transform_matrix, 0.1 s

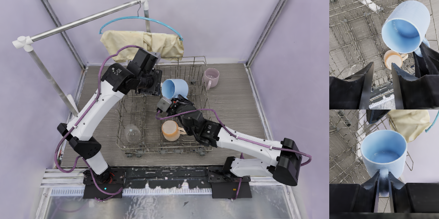R 282 -60 285, 91 38 -17, 37 -52 77, 16. L 292 41 333, 56 -32 -76, -33 -93 16, 36. Camera -161 -8 953, 50 1 -87, -1 -100 -2
right matrix: -0.204 0.369 0.907 0.282 0.762 -0.521 0.384 -0.060 0.614 0.770 -0.175 0.285; gripper: 0.016
left matrix: 0.762 -0.328 0.558 0.292 -0.163 -0.932 -0.325 0.041 0.626 0.156 -0.764 0.333; gripper: 0.036

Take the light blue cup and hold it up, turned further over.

right gripper: 0.000
left matrix: 0.779 -0.423 0.463 0.312 -0.216 -0.874 -0.434 0.039 0.589 0.238 -0.772 0.319; gripper: 0.035
